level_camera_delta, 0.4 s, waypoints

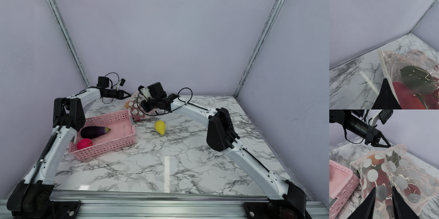R -119 468 596, -61 53 59, 70 0 72, 30. L -250 509 751, 79 41 46, 61 -38 -70, 0. Camera 574, 1 65 76, 100 -2 0

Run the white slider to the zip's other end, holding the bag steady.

R502511498498500498499 L502505502499497501500
